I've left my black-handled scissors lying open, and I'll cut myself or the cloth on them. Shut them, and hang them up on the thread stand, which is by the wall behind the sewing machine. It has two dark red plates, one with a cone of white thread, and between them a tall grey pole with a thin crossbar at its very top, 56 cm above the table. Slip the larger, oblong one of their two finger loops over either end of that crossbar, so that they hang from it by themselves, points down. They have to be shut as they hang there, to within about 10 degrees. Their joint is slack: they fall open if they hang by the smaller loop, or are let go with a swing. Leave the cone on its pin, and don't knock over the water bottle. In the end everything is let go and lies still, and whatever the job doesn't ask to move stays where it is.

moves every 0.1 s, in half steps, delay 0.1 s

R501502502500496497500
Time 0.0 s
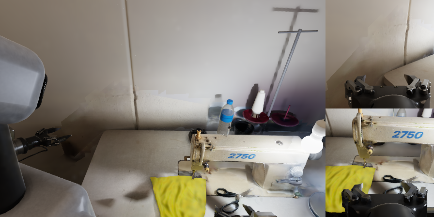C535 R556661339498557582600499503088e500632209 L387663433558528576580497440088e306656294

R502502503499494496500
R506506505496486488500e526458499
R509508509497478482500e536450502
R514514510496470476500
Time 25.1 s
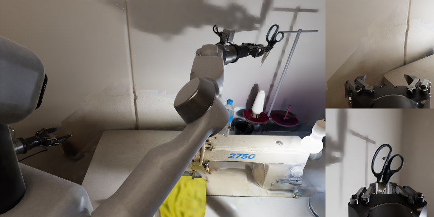C535 R618570460592501538538494408029e525571344 L387663433558528576580497440088e306656294

R531498503
R533498501
R531498503
R531498503
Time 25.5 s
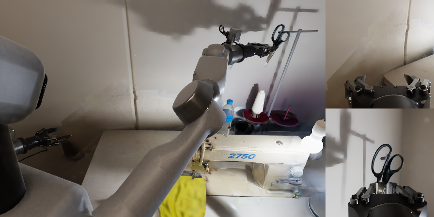C535 R624570461592501539539494408029e525575347 L387663433558528576580497440088e306656294

R530500504
R528504502
R521510505
R513514505
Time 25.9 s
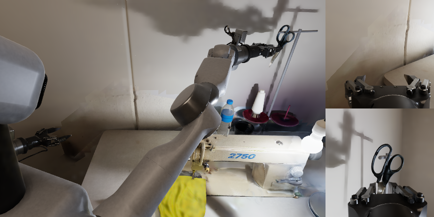C535 R629571462592501538538494408029e524579351 L387663433558528576580497440088e306656294

R506518508
R503518505
R499512506
R498508504
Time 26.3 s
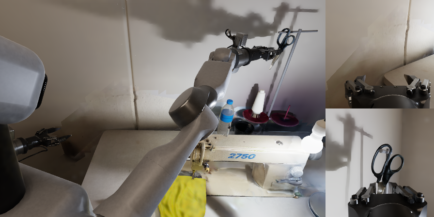C535 R630574463593501538538494408029e523582353 L387663433558528576580497440088e306656294

R498506504
R498504504
R498504504
R498504504
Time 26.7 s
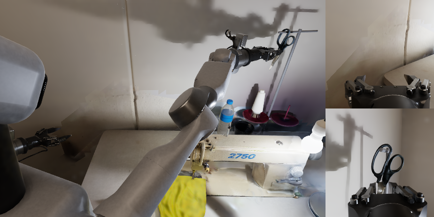C535 R631575463593500538538494408029e523582353 L387663433558528576580497440088e306656294

R498504504
R498504504
R498502504
R497502502
R497502502
hold
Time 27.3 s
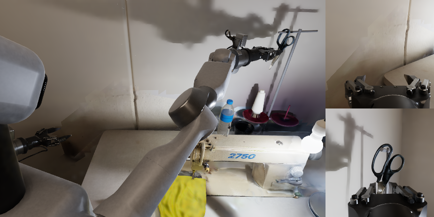C535 R630575463592501538538494408026e523583353 L387663433558528576580497440088e306656294

R500498500502500499475
R500498500502500499475
R500500500500500500475
hold
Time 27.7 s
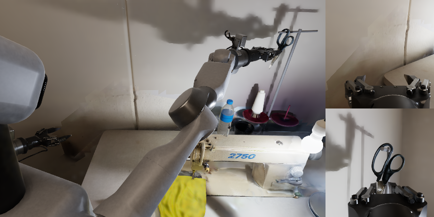C535 R630575463592500538538494408026e523582353 L387663433558528576580497440088e306656294

hold
R502500499
R500500497497500500490
R500500497496498498490
R500500497496500498490
R500502497497500500507
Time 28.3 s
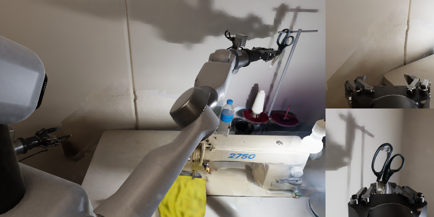C535 R630575463592500539538492408026e524582352 L387663433558528576580497440088e306656294

hold
R500502500499500498514
R500502500
R499500498500500500510
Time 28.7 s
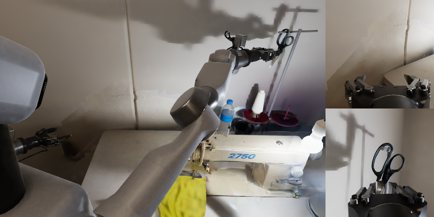C535 R630576463592500539539491408037e524581352 L387663433558528576580497440088e306656294

R499498496
R497496492500502500512
R493498490500502500512
R472500488500500500508
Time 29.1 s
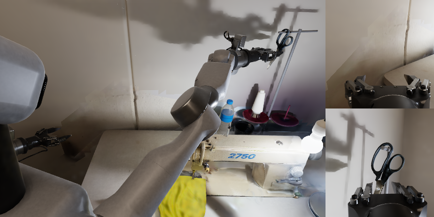C535 R628576463592501538538491408048e525579349 L387663433558528576580497440088e306656294

R459502480
R434506476
R416510471
R409512471
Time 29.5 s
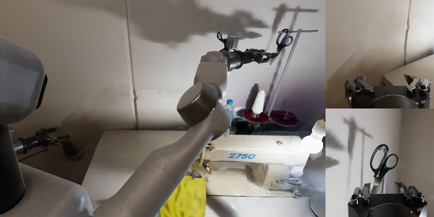C535 R617576457593500537537492408050e528571342 L387663433558528576580497440088e306656294

R412512472
R433510478e514484468
R455506485e512492479
R480506492
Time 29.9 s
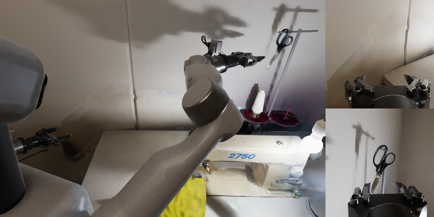C535 R604578452592500538538491408050e530565335 L387663433558528576580497440088e306656294

R492500499
hold
hold
hold
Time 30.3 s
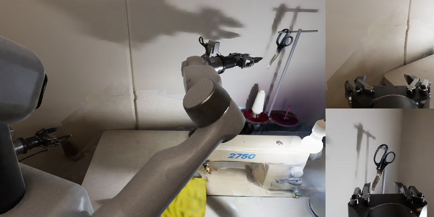C535 R603578452592500539538491408050e530565334 L387663433558528576580497440088e306656294

hold
hold
hold
hold
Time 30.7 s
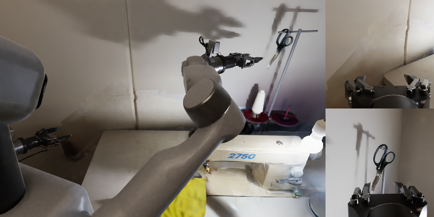C535 R603578452592501539538491408050e530565334 L387663433558528576580497440088e306656294

hold
hold
hold
hold
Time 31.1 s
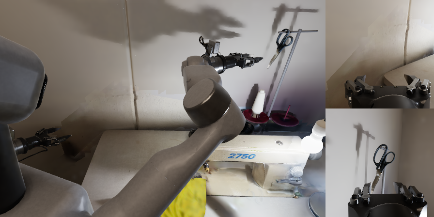C535 R603578452592501538538491408050e530565334 L387663433558528576580497440088e306656294

hold
hold
hold
hold
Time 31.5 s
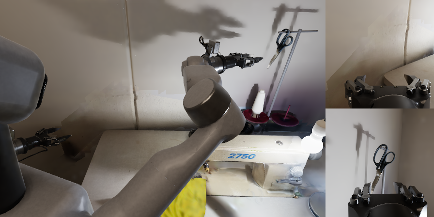C535 R603578452592501538538491408050e530565334 L387663433558528576580497440088e306656294

done
